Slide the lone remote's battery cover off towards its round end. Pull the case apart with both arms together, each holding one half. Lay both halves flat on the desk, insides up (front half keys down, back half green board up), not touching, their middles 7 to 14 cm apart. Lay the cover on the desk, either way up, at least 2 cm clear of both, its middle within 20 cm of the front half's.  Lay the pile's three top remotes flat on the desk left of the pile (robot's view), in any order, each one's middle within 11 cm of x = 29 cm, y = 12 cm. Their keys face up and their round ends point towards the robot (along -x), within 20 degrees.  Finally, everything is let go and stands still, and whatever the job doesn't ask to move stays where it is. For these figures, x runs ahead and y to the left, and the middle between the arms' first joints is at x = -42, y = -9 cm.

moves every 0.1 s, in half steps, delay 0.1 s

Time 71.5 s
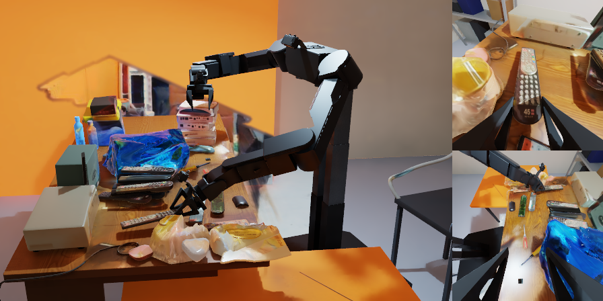C520 R481638752508565424401500489062e507604858 L461692632419553475466492594047e565629629

L483504499
L487506493
L487500491
L486488494
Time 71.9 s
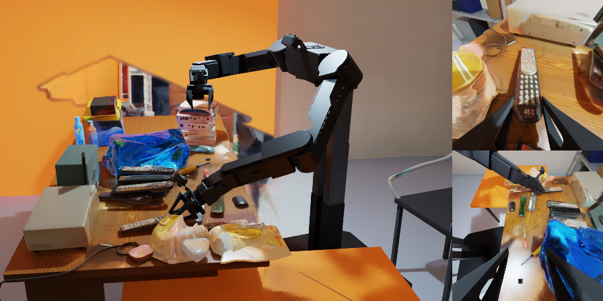C520 R481638752508565424401500489062e507604858 L461697632419553476467492594047e563631631

L486488496
L487492498
L489498497
L489502499
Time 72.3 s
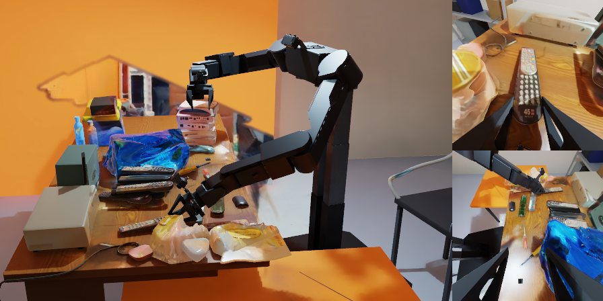C520 R481638752508565424401500489062e507604858 L460698632418552476467492594047e563632632

L492500496
L495498497
L497498497
L497498497
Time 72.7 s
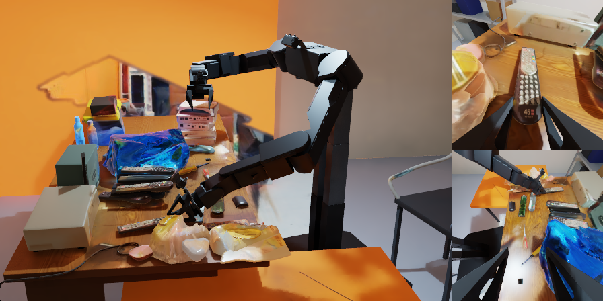C520 R481638752508565424401500489062e507604858 L459698632417551476467491594047e562632632

L497498497
L497498497
L497498499
L497498499
hold
L497494499501498502521
L497492499501500502521
L498472501501500502518
L492446496
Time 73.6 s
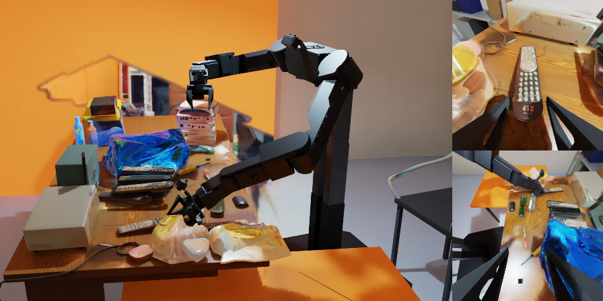C520 R481638752508565424401500489062e507604858 L460700632419553475465492593066e563632632

L486400502500502506500
L484362495498502507500
L466346511497508503500
L453360546498514494500
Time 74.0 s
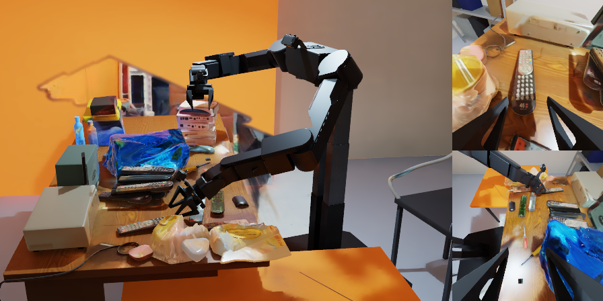C520 R481638752508565424401500489062e507604858 L460687634422557476465492593066e562627630

L450402574499518490500e456454507
L448432581499518490500e450472522
L448454589503516489500
L457454557499510496500
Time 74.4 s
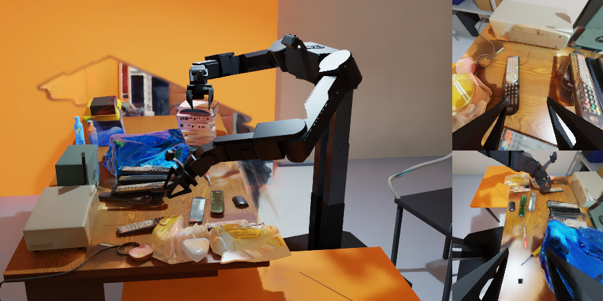C520 R481638752508565424401500489062e507604858 L455679646428567483473496596066e557621630

L455448537497508497500
L459458538496508489500
L449456558498512488500
L453452552499510496500
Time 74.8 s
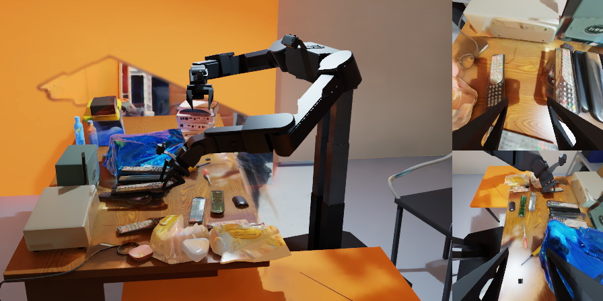C520 R481638752508565424401500489062e507604858 L450677656435575487479498598066e548617635

L459456544498508494500
L464466540498510488500
L455458550499510490500e452470542
L456454547498508494500e459476538
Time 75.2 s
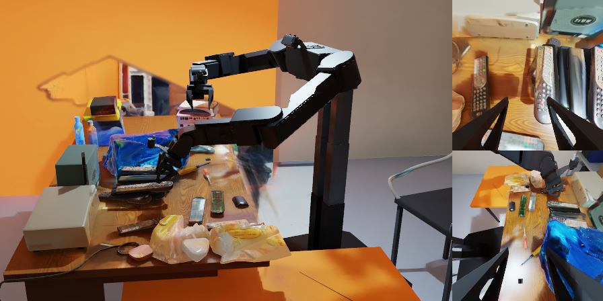C520 R481638752508565424401500489062e507604858 L444675669444583493487500599066e539614643

L465472528499504498500
L469482509498502501500
L472484504498502501500
L475482508
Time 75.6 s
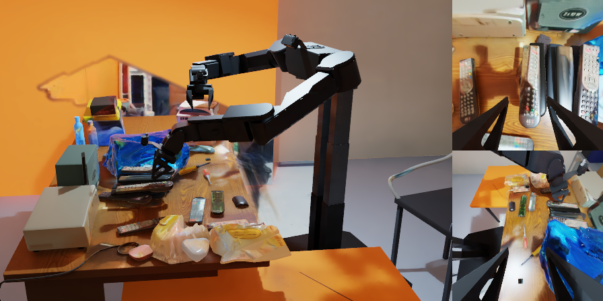C520 R481638752508565424401500489062e507604858 L441677674448585495491500600066e534613649

L479480506
L484482501
L487486498
L489490497
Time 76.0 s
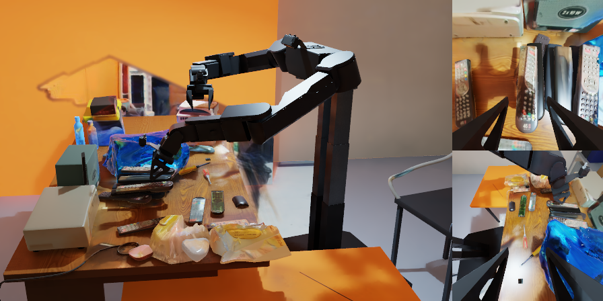C520 R481638752508565424401500489062e507604858 L440678675448585495491500600066e533614651

L489494499
L490498503
L492496502
L494490502
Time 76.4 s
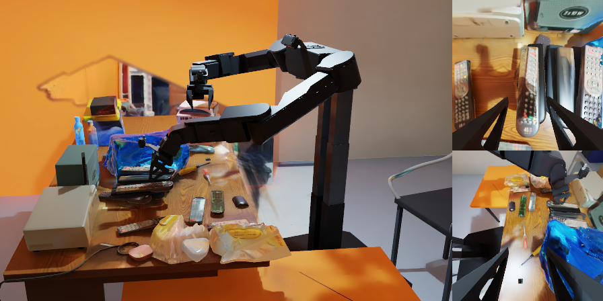C520 R481638752508565424401500489062e507604858 L439680675448585495491500600066e532614652

L492484500
L492484500
L492484500
L492484500
L494484500
L494488502
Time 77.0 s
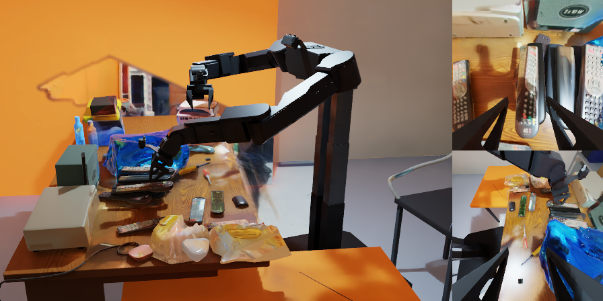C520 R481638752508565424401500489062e507604858 L439680675447585495491500600066e532614652

L496488501
L496490499
L496490499
L497492499
L497496499
hold
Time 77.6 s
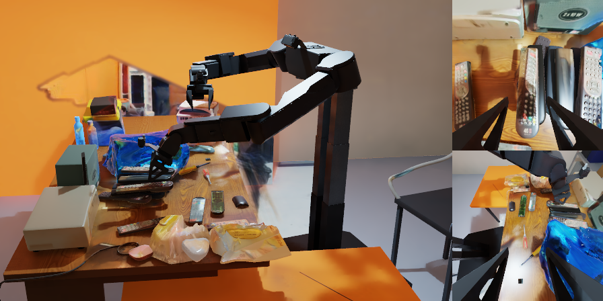C520 R481638752508565424401500489062e507604858 L438679675447584495491501600066e532614652

hold
L500508500500502500500
L498520501500504500500
L500530500
L503538497499500496500
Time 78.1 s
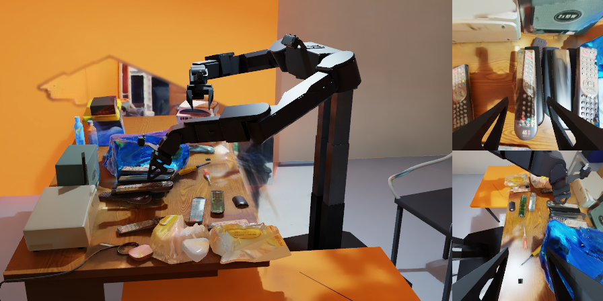C520 R481638752508565424401500489062e507604858 L437679675445583496493500600066e532614653

L506540500
L509538501
L510538499
L508534500
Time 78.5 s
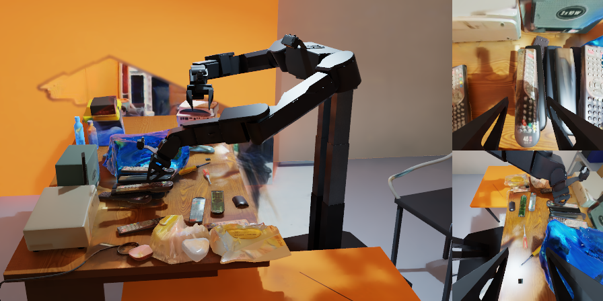C520 R481638752508565424401500489062e507604858 L437681675445584496494501600066e531615654

L509538501
L509534503
L509534503
L507532502
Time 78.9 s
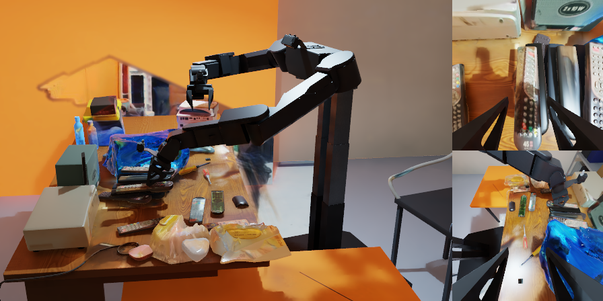C520 R481638752508565424401500489062e507604858 L437684675445584496494501600066e531616655

L509530501
L511526501
L509522501
L509522501
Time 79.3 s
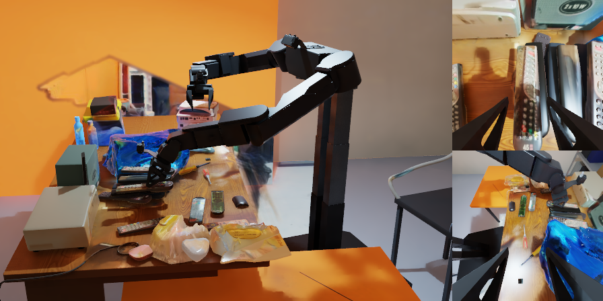C520 R481638752508565424401500489062e507604858 L436685675445584496494501600066e531617655

L509522501
L509522501
L507518502
L504508501
hold
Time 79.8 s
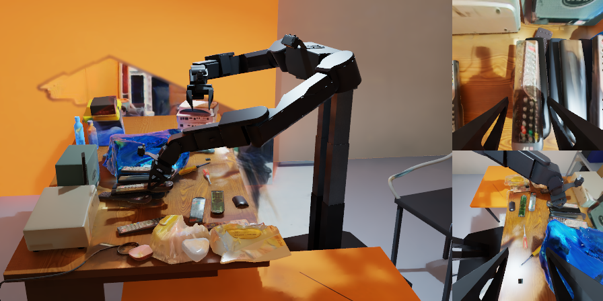C520 R481638752508565424401500489062e507604858 L438687675447584496494501600066e531618655

hold
hold
L500500500502502499460
L500500500502502499460
L501500496500498500472
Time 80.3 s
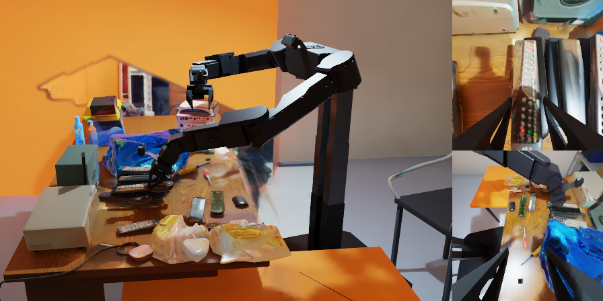C520 R481638752508565424401500489062e507604858 L438687676446584497495500600047e531618656

L501500496500498500478
L500500500500500500478
L500500500500500500478
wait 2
L501482496
L500464494
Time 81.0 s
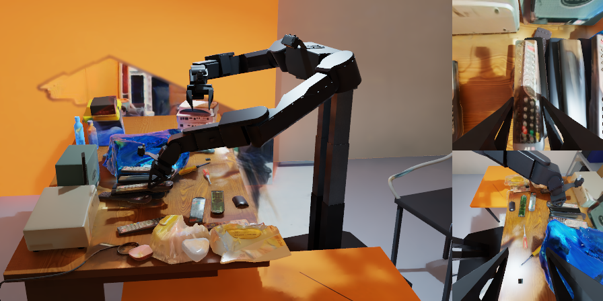C520 R481638752508565424401500489062e507604858 L438687676447585496494501600047e531617655

L500448479
L497434457
L499450421500490506490
L501476410500484506490
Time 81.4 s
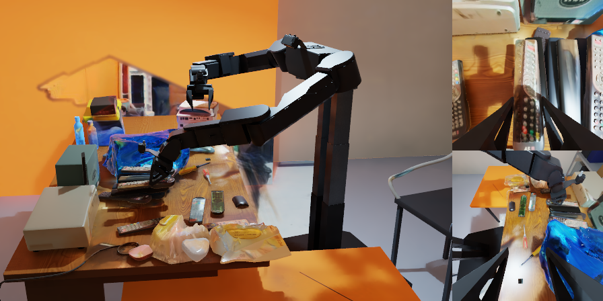C520 R481638752508565424401500489062e507604858 L439682671448585496493501600047e533615652

L506498425501484502490
L508504424500482500490
L511510413500478500490
L515514407500478500490e523516478
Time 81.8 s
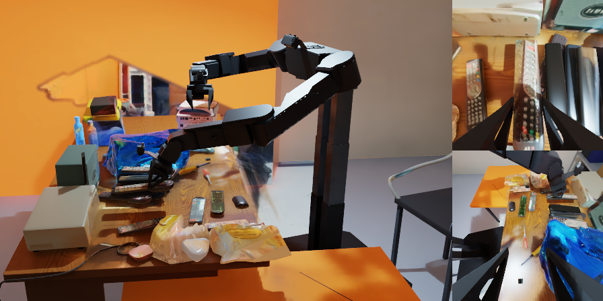C520 R481638752508565424401500489062e507604858 L439682660447585491485501599047e535615648

L518526409500478500490e520522483
L514532418502480499490
L514532429502482499490
L507516448500486500490
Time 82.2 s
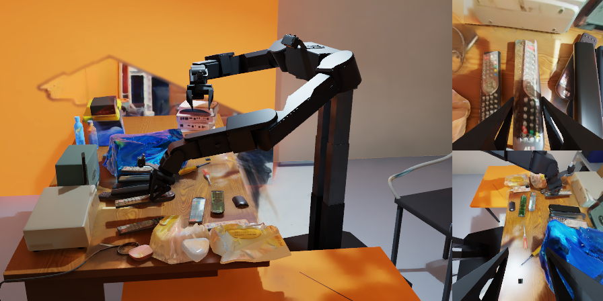C520 R481638752508565424401500489062e507604858 L442688649449585486475501597047e537618647

L503518476500494500490
L499522490
L503528491
L500526500
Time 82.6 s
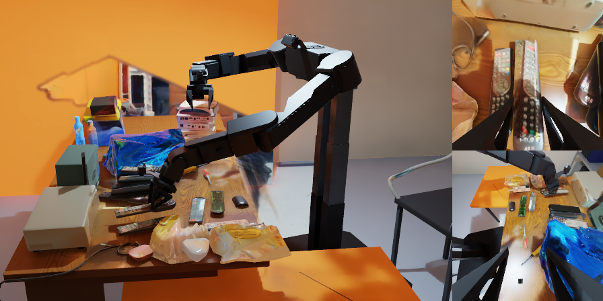C520 R481638752508565424401500489062e507604858 L443692642450585483471502596047e538620647

L495516510
L493506511
L494506508
L494508506
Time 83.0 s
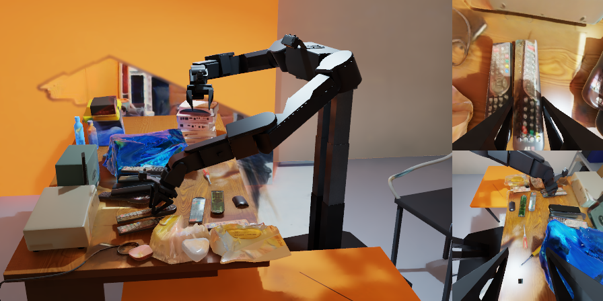C520 R481638752508565424401500489062e507604858 L443696641450585483471502596047e537621649

L494514508
L496516508
L496508508
L495502506
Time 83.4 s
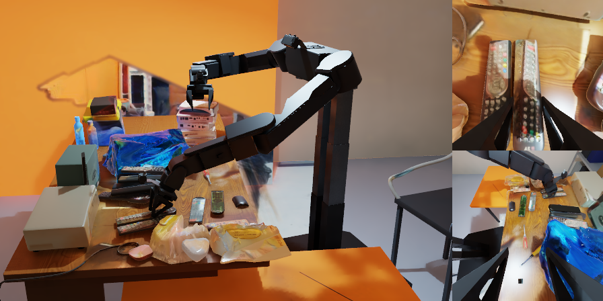C520 R481638752508565424401500489062e507604858 L443699642450585483471502596047e536622651

L494496508
L494496508
L494496508
L494496508
L494496508
L495496506
L497496503
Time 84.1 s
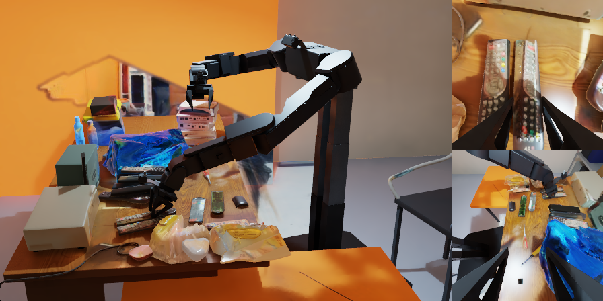C520 R481638752508565424401500489062e507604858 L443699642450585483471501596047e536623651

L499496496
L499496496
L499498496
hold
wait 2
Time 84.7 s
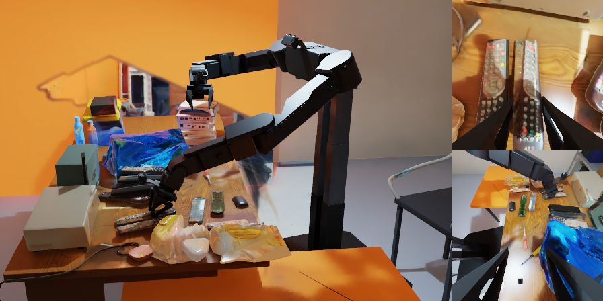C520 R481638752508565424401500489062e507604858 L443699642450585483470501596047e536623652

hold
L502500499500498500514
L502500499500498500512
L499500503500500500511
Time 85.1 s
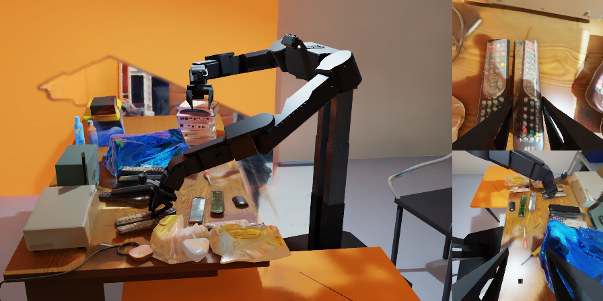C520 R481638752508565424401500489062e507604858 L443699642450585483470501595057e536623652

hold
hold
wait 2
L506480505
L511458507
